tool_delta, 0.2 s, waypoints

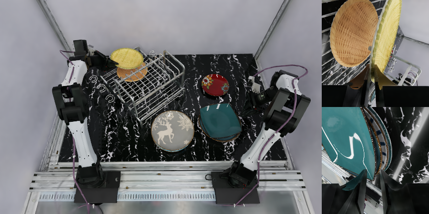R 401 874 471, -58 82 3, 81 57 11, 19. L -254 799 737, 53 58 62, 42 -82 40, 6. Camera 963, -1 86 50, 100 1 0

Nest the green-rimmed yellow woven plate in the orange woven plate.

R500500500500500500501 L491501501496491502494
